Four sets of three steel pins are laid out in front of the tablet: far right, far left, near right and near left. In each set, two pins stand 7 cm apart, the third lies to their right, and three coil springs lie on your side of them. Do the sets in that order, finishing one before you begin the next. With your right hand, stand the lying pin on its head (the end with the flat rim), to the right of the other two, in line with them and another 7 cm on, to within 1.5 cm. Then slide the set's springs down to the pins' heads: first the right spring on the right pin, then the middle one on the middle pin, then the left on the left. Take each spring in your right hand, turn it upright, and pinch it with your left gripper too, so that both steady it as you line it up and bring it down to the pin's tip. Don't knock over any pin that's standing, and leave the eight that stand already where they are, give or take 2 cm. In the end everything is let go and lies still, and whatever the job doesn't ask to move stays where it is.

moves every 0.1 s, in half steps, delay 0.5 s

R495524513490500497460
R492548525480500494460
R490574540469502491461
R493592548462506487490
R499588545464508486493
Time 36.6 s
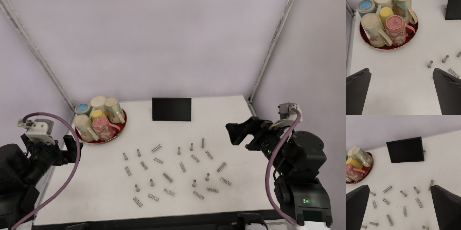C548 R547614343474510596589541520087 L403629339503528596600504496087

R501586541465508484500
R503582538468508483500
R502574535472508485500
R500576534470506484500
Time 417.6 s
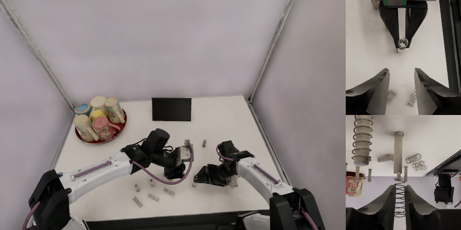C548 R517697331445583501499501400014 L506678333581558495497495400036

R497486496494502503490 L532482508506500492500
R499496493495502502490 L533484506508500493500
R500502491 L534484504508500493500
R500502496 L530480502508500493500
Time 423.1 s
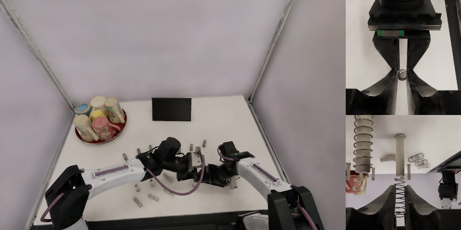C548 R517698331442582501496499400014 L518685333585552498497502400015

L498504499
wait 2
L497504501
R497498501 L497504501
R497502501 L497506501
R499504502 L497508501
R499508502 L497510501
R499508502 L499512502
R501510498 L504506502501500498500
R504512497499500497490 L507498504503500495500
R504512497 L509492505503500495500
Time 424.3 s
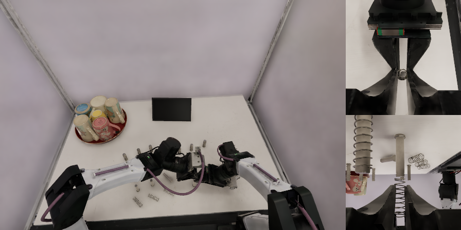C548 R517698331442582501496498400014 L518685333585552498497501400015

R504508497 L507490504503500495500
R502508496 L507490504
R502508496 L507490504
R502508496 L507490504
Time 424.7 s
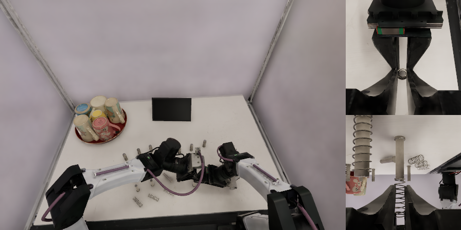C548 R517699331442582502496499400014 L518686332585553498497501400015

R504508497 L507490504
R504506497 L507490504
R504506497 L507488504
R502506496 L507488504
R502506496 L505488503
R502504496 L505488503
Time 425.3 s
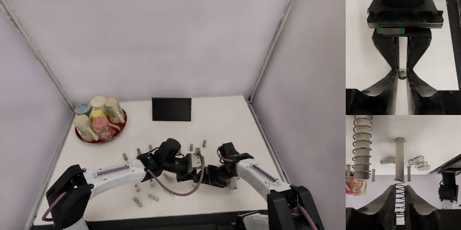C548 R517699331442582502496499400014 L518687332585553498497501400015

R504504497 L505488503
R504504497 L505490503
R502504496 L505490503
R502504496 L505490503
R502504496 L505488503
R501504498 L505490503
R501504498 L505490503
R501504498 L505490503
L505488503
L505488503
L505488503
L505488503
L505488503
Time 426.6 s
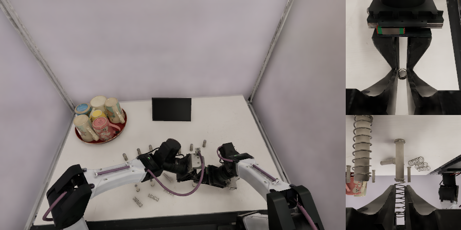C548 R517699331443582502495499400014 L518687332585553498497501400015

L505488503
L505488503
R497498505501500503490 L496504498497500501500
R492494511504500505490 L490520493493500505500
R492496511504500505490 L490522493492500507500
R492496511506500505490 L492524494494500508500
R494496512506500505490 L492524494494500508500
R494496511506500505490 L490526493494500508500
R494492511506500505533 L490526493492502507500
R494488511506500505533 L491528491492502507500
R495484509506500505530 L491534491491502509500
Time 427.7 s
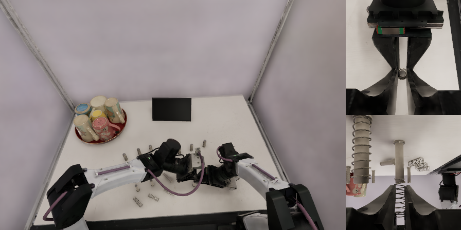C548 R517700331443582501496498400014 L517688332585553498497500400015

R495482509506500505500 L492536489491502509500
R502470510506500505500 L495536488492502507500
R507458508506500505500 L498534490495502506500
R520446510506498505500 L500534491495502504500
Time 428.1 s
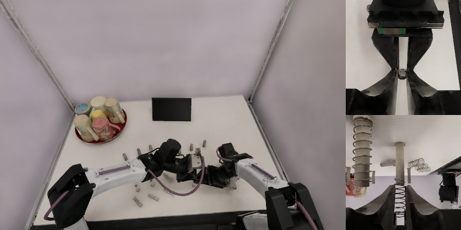C548 R517701331443582501496498400030 L517689333584554498498500400015

R527434514511498506500 L499534493
R536434512511498506500 L498536490495502504500
R540440505510496507500 L497538489495504504500
R527452500508494506500 L496536487495504504500
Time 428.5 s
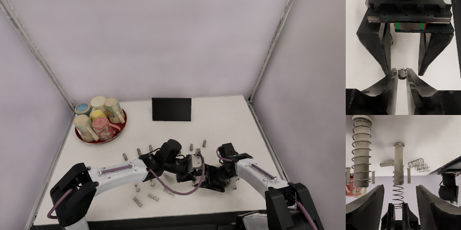C548 R517701331443582501496498400046 L517691333584555498498499400015

R512462499507494508500 L496534487495504504500
R496468500509492509500 L494532486495504506500
R493470505509496509500 L492530485493504505500
R493470510511498510500 L492526485493504505500
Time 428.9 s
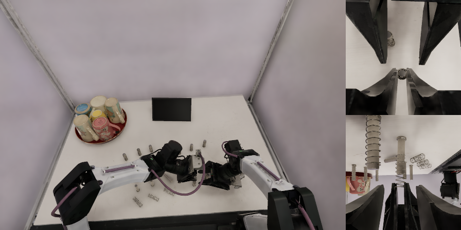C548 R522696332443582501494497400046 L518694334584555498499499400015

R494470512511498510500 L492522485493504505500
R494472512510500507500 L492520485495504506500
R494478511509500505500 L494518486495504504500
R497488505 L494518486495504504500
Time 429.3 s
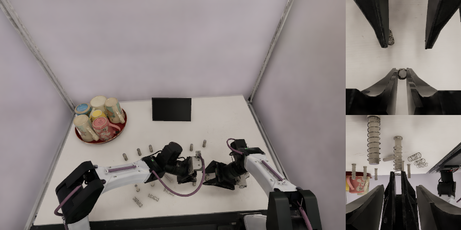C548 R526694331444583500495497400046 L518697334583555498499498400015

R499496502 L494518486495504504500
L494516486495504504522
L496510487495504504522
L498504487496502503517
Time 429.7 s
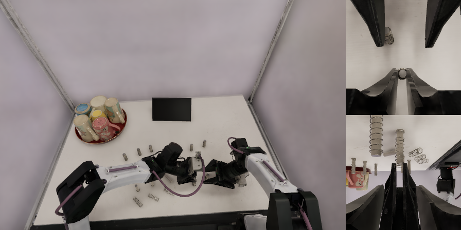C548 R526692332441581502496500400046 L517698334583556498499498400015

L497498489
L497484489
L496470491
L489450492
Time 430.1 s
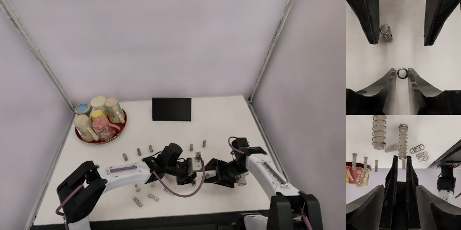C548 R525690332440580504496501400046 L517699333583556497499497400027

L485430494
R495494502504486497500 L479408498
R490486502507470495500 L474388502505504491500
R482486504513456493500 L459382501506500489500
R476496499514446489500 L446388492507500490500
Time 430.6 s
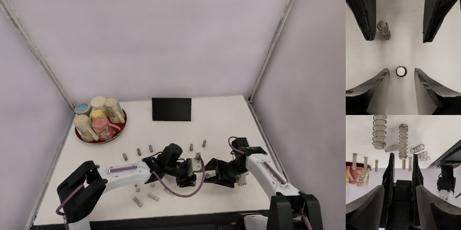C548 R525690332440580504496502400046 L516700333581558496499496400036

R478506491513448489500 L431402480506498492500
R483512489513452489500 L420420467505496496500
R489514492513456489500 L410440460501494498500
R495514493509468491500 L433462468
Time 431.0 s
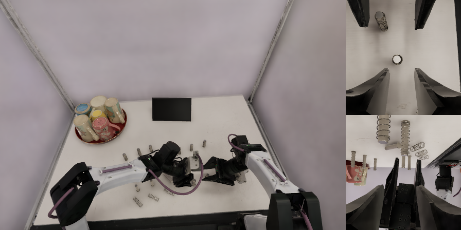C548 R525688334440580502501503400046 L512695332580560496500493400036

R494514495510470489492 L434466470500494500500
R492514494510468489492 L430466470500494500500
R488514496511464488494 L414466466499490502500
R493514496507470490500 L429462472500492500500
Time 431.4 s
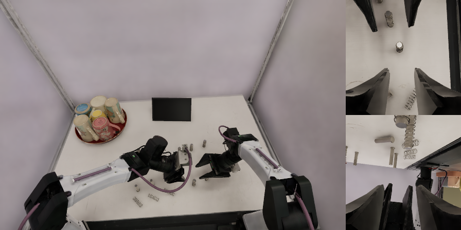C548 R520686335443582494525510404046 L503682331582557501504497400036

R495516497507470490500 L429460472501492498500
R494516495508468489500 L426470468499490502500
R488516496511464488500 L411478463498488504500
R491514495510470489500 L427478467498492504500
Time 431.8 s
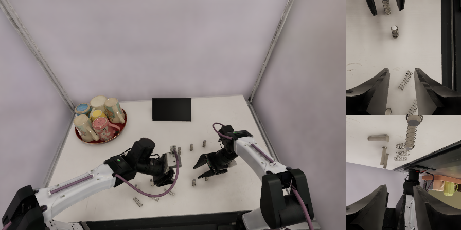C548 R518687335445583490538514409039 L493678327582557504508496400036

R493516496509470491500 L427474467499492502500
R495516497510468489500 L423480467498492504500
R491518500510464489500 L410484460498490504500
R494516499510470489500 L429484463498494504500
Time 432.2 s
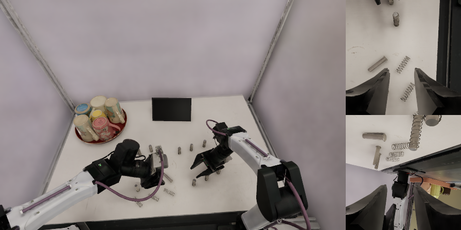C548 R515687335449585486551516415039 L482673325582556510514498401036

R495516497510468489500 L430482457499496502500
R495516497510468489500 L428486456496496503500
R489518499511462488500 L415484456495494502500
R494518499508470489500 L436486458
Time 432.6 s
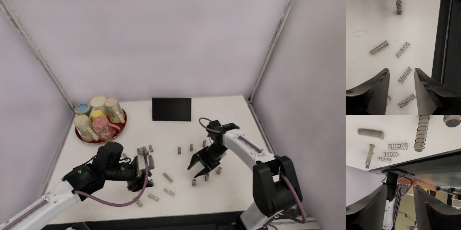C548 R513687336453586483562519424039 L471668322582555517521498402036

R492520498511464488500 L439484453497500501500
R489520499514458487500 L440480451496502503500
R483520502516448486500 L451478459
R478524502518442487500 L472474467
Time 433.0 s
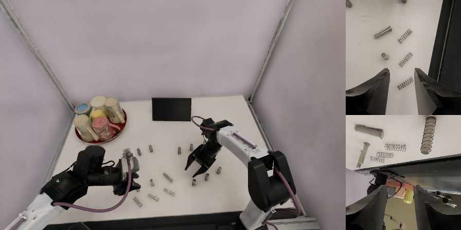C548 R511688336456588481571521433039 L462665319580555522527499404036

R480526503519440485500 L498478470502512496500
R485526503519440485500 L505482473502512496500
R485526503520440483500 L504480479502510496500
R485526503520440483500 L505480482504510497500
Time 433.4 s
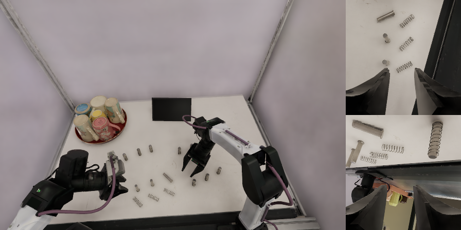C548 R507689337463590479583522449039 L449664316577557528536498407036

R486526506520440483500 L505480487504508497500
R485526508520440483500 L505486491504504497500
R486528509520440483500 L503494495
R486528509520440483500
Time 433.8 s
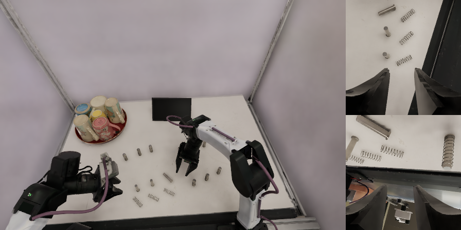C548 R501691337472593477594522475039 L446663314577557528535498407036

R486530509520440483500
R486530511520440483500
R485532512522440484500
R484532514522440484500
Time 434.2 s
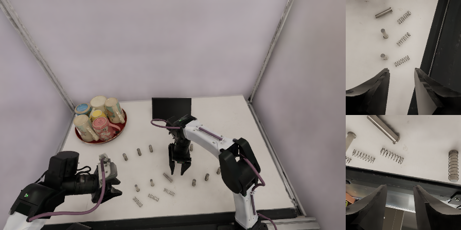C548 R495693338481596479598520503039 L447661312579556526532499405036

R487534516522442484500
R489532517519448485500
R493530517518456487500
R501522516514470487500
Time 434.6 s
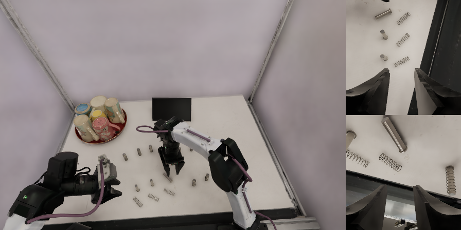C548 R490696338490598483594515531039 L447660312579555526532499405036

R503522515512476490500
R503522515512482490500
R502526513511482492500
R498530512511482492500
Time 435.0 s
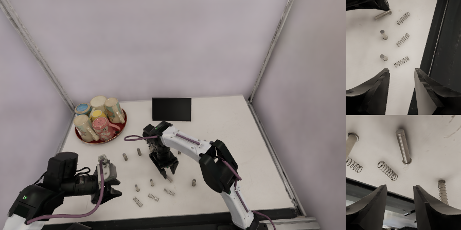C548 R486699339497599489583508555039 L447660312579555526532499405036

R495532513511482492500
R498528512510486494500
R500524513510490494500
R502518514509492496500
